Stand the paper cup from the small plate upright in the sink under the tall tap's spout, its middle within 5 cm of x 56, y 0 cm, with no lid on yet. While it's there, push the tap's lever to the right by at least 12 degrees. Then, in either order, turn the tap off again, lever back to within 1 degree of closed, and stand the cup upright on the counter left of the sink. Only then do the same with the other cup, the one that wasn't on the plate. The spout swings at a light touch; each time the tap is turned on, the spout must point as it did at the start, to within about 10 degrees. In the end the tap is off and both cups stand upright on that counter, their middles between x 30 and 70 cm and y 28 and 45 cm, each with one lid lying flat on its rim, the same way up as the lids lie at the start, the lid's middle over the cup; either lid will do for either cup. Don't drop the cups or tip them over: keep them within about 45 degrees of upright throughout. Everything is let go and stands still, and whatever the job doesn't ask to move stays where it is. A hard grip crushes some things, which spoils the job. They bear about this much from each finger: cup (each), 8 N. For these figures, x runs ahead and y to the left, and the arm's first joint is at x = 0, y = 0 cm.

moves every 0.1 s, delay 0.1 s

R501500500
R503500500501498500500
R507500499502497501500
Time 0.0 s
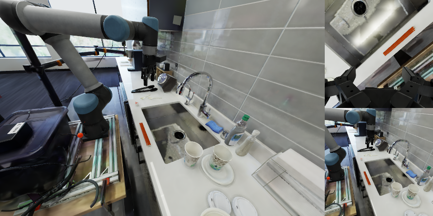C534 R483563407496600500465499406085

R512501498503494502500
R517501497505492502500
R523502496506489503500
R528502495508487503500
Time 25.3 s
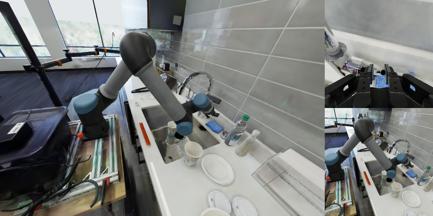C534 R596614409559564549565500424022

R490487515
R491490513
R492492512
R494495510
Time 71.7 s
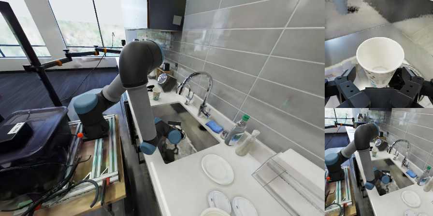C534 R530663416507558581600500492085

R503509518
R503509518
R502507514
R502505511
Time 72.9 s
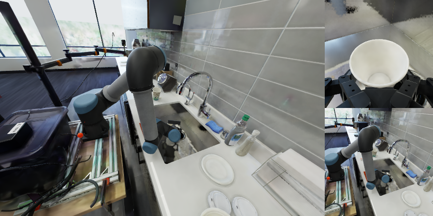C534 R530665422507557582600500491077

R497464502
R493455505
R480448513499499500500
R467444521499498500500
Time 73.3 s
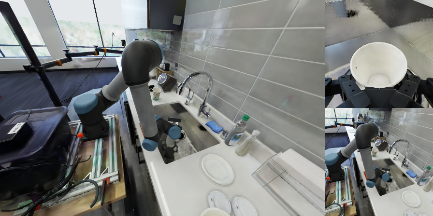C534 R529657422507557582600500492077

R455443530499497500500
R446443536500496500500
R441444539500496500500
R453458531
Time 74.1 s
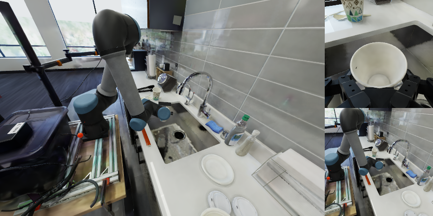C534 R507633438503557582600500496077

R438447541500496500500
R451460531
R451460532
R450459532500497500500
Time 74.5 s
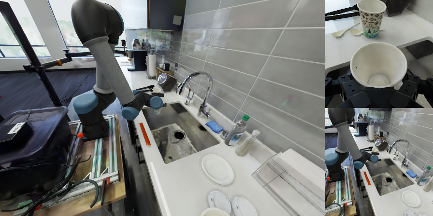C534 R494622446501557582600500499077

R452460531
R454462529
R466473521
R477482514
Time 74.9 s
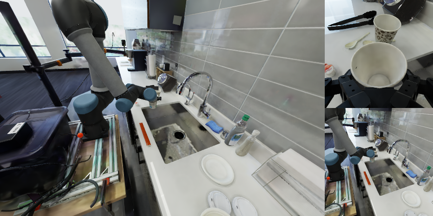C534 R483613454499557582600500501077

R487490508
R493495504
R496498501
R497499500
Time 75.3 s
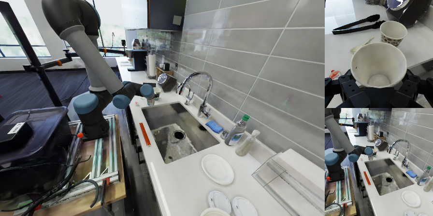C534 R481610456499557582600500501077

R498500500
hold
hold
hold
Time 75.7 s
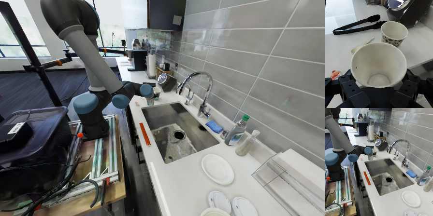C534 R480610456499557582600500501077

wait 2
R500501502499499500500
R498503507
R495506516498498500500
R492509526498498500500
R487512536498497500500
R481514544498497500500
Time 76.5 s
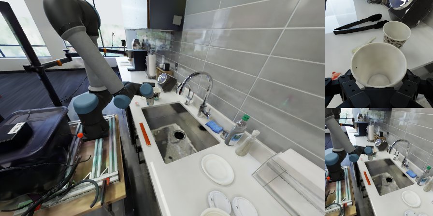C534 R478612460498558581600500503077

R474515550499496500500
R468515554500496500500
R463514555501496500500
R460513552501496500500
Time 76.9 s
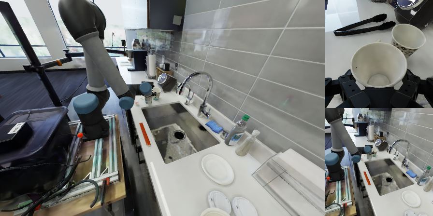C534 R472615472495559581600500506077

R460511547501497500500
R463509539502497500500
R471506529
R480504519
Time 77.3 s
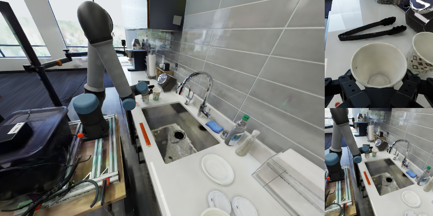C534 R463618483493558581600500509077

R488503511
R494502505
R497501502
hold
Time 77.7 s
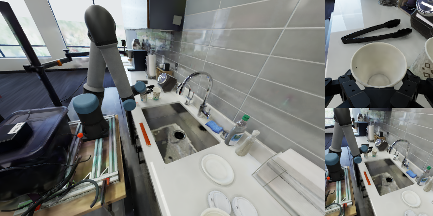C534 R461618485493557582600499509077

hold
hold
R500504500
R500507500
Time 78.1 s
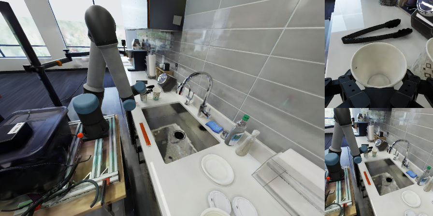C534 R460618485492557582600500509077

R500510498
R501511496
R501510495
R501508494
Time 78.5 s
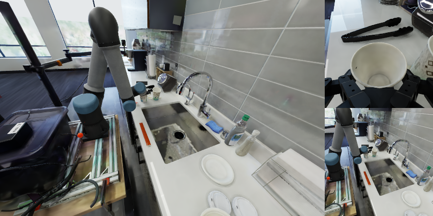C534 R460621485492557582600500510077

R501506495
R501504496
R501502498500500500508
R501501499500500500508
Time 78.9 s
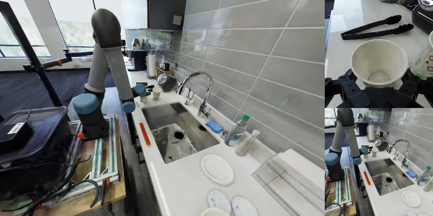C534 R460622484492558581600500510077

R501500499500500500508
R501500499500500500508
R502495491
R502490484
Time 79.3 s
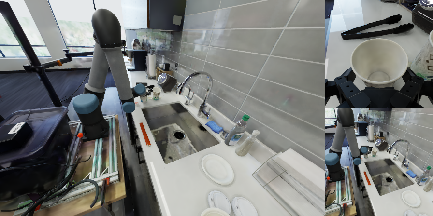C534 R460622484492558581600500510085

R503485476
R503481471
R504477466
R504475463
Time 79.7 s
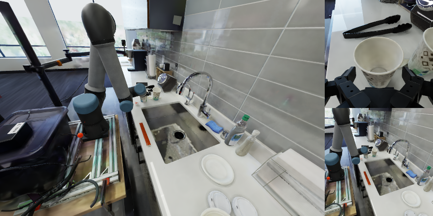C534 R461618477492558581600500510085

R506471456499500500500
R507468451497499500500
R510463443495498500500
R512460437494496499500
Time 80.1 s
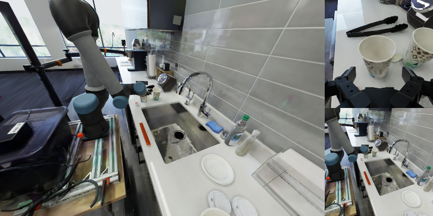C534 R463612467492559580600500510085

R514457433492495499500
R514455431492495499500
R513459438492495499500
R511463445493496499500
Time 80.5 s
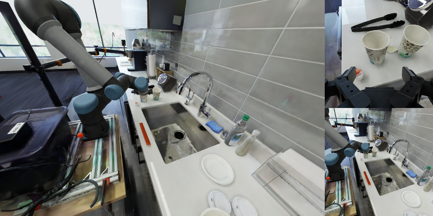C534 R467603451489564576599501513085

R507473462495497499500
R504482475497498499500
R502489487
R502494493
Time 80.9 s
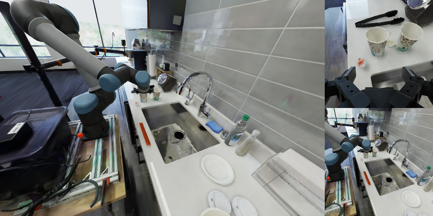C534 R468597442488567573599501516085

R501497497
R501498498
R501498499
hold
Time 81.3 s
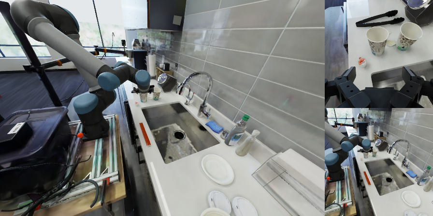C534 R469596441488567573599500516085

hold
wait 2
R503500499
R513498493499499498500
R529495484497498496500
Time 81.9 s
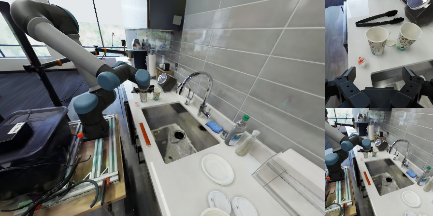C534 R469596441488567573599500516085

R549492471494497494500
R569490457492496492500
R589489442489495490500
R607490426487494488500
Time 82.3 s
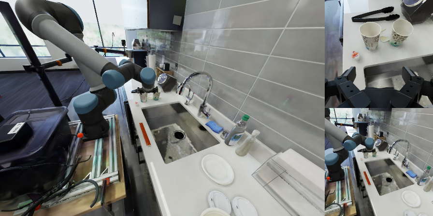C534 R482593434490572569598496519085

R587494439489495491500
R598497426487494490500
R608502412485493489500
R588503427488494492500
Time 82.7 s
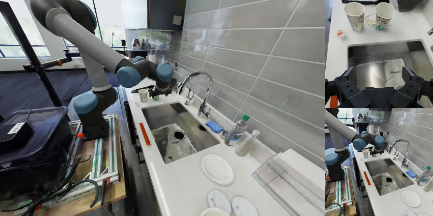C534 R505591417494579561596489524085

R601508409486493491500
R574508430490495493500
R589514410487493492500
R601521389484492492500
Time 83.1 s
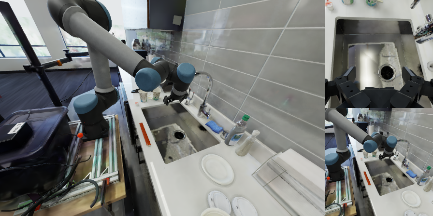C534 R527593398497585552594485531085

R583519406486493494500
R592528386484492493500
R567523414488494495500
R575532394485493495500
